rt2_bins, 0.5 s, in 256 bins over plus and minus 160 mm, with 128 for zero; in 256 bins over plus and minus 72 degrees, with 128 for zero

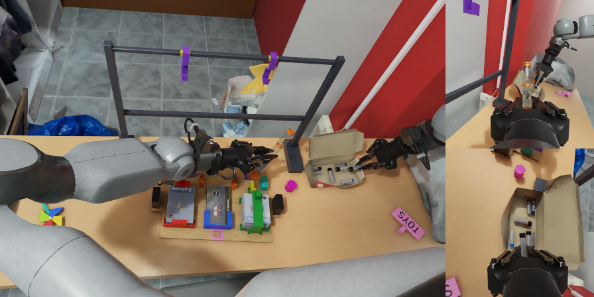R 433 -381 62, 16 26 -95, 97 13 20, 14. L 440 -74 164, 17 -95 -26, -95 -23 21, 21. Camera 15 232 873, 53 -20 -83, -16 -98 14

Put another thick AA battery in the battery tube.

0 147 164 150 103 96 162 255 128 128 128 128 128 128 232
